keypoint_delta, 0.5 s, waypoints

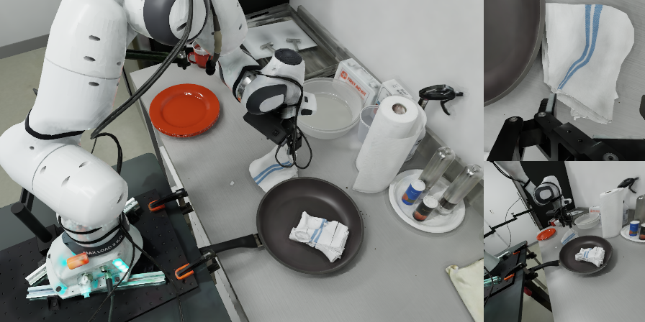R 115 932 734, 1 100 -2, -69 2 72, 81. Camera 1064, 0 81 59, 100 0 0

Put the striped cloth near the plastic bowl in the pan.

R510562508493503507502498502
